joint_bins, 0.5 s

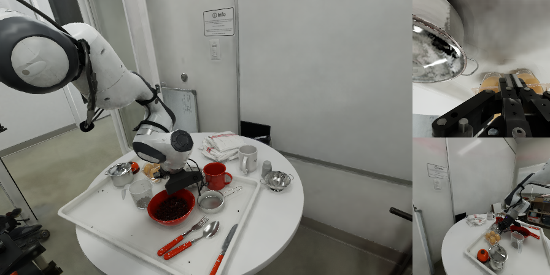R joints -13 56 13 -98 66 150 -132, 662 76 46, 27 60 -76, -91 42 1, 0. Camera 149 -517 598, 72 52 -46, 54 -84 -9

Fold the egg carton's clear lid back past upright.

128 128 128 128 128 128 128 0
